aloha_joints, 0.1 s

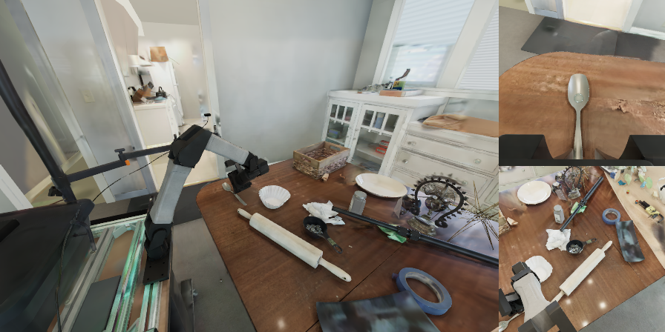R joints 19 121 85 -53 -48 -90, 344 221 35, -22 71 -66, 95 32 2, 27. Camera 184 -478 555, 27 84 -47, 95 -32 -3
[0.329, 2.115, 1.492, -0.918, -0.846, -1.565, 0.37]

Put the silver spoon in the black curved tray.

[0.328, 2.087, 1.476, -0.904, -0.891, -1.590, 0.39]
